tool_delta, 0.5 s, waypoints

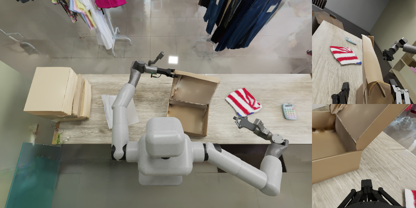R 534 1028 270, -71 32 62, 58 -22 78, 0. L 141 939 561, 98 2 -19, -15 -57 -81, 70. Camera 1222, 0 94 34, 100 0 0

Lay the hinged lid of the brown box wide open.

R500500500500500500501 L501494501501507498502
